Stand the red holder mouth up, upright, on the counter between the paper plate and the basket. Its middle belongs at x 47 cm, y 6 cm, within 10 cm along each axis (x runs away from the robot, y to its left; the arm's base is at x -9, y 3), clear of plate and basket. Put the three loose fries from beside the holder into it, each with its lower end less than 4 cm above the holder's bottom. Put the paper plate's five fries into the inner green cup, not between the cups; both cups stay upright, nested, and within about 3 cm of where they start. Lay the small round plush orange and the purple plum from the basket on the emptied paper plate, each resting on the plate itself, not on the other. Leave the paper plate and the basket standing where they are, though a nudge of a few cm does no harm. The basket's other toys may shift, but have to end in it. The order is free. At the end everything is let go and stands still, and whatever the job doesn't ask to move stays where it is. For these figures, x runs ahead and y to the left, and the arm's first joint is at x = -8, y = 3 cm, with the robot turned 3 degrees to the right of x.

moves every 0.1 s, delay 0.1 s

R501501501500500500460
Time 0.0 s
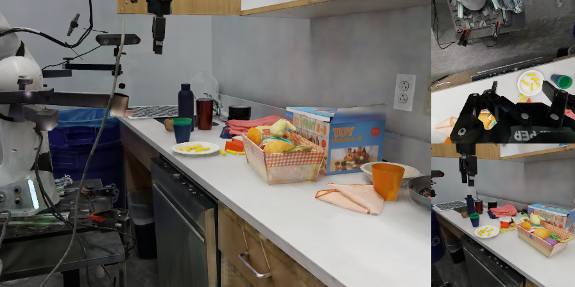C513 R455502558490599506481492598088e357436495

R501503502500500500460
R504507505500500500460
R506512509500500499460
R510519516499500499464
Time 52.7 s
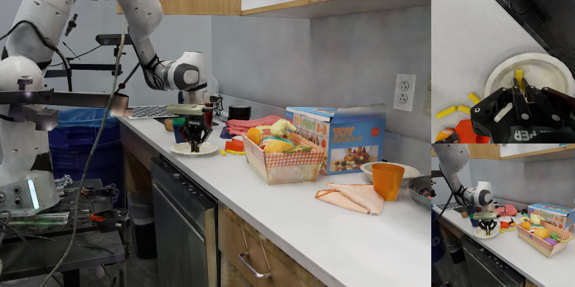C513 R481588598500600500409500543012e420451528

R496474499500501500488
R494458499500503501490
R490442508500509501490
R485430517500514502490
R479432531501519502490
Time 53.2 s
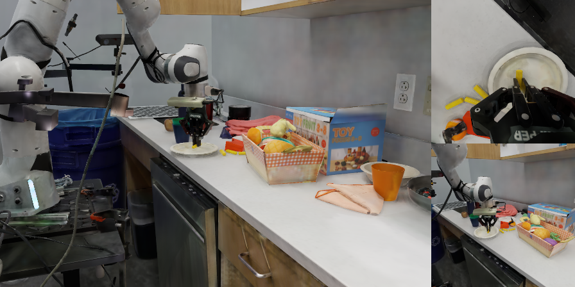C513 R482577601501600501413501549012e416448527

R475439541501522503490
R474459545501521504490
R475476545500520504490
R479488541500518504490
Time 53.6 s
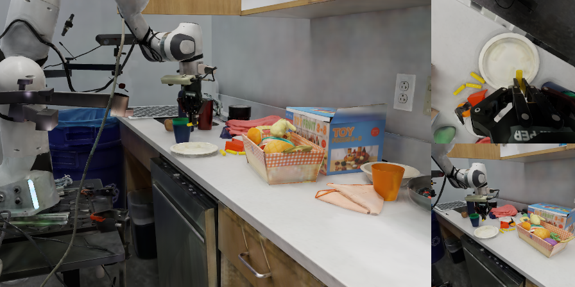C513 R478563613502600502423500564012e410445527

R481496542500517504490
R484500544500517504490
R486501543500517504490
R488500541500516504490
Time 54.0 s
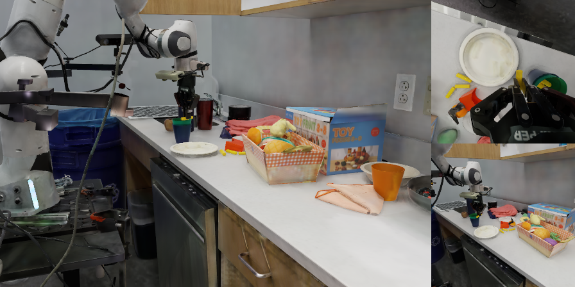C513 R472561626501600504436498577012e411447532

R490500535500515503490
R492499529499514503490
R494499523499512503490
R495498518498510502490
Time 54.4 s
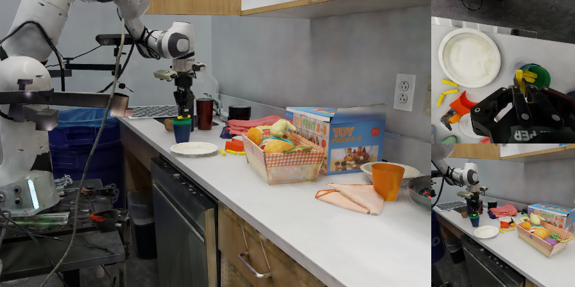C513 R468562637500600506449495586012e412451538

R496498514498509502490
R496497511498508502490
R496497509499507502490
R496497508499506502490
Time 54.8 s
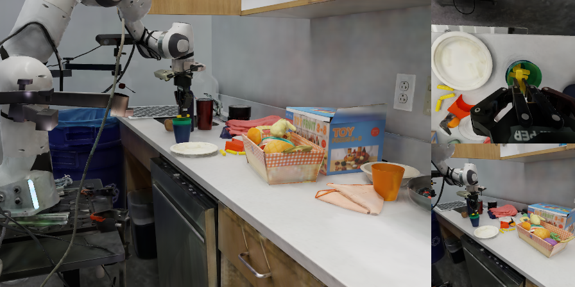C513 R467562643499600506457494590012e413454541

R496497506499506502490
R496497505498505502490
R495497505498505502490
R496497503498503502490
